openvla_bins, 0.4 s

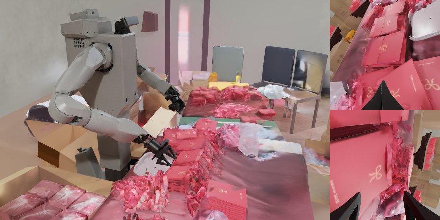R 36 262 1581, 79 59 -16, 45 -74 -50, 54. L 93 19 2039, 15 62 -77, -78 55 29, 0. Camera 925, 0 -94 -34

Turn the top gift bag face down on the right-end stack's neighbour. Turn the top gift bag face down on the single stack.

128 128 128 128 128 128 153 129 133 126 142 169 114 45
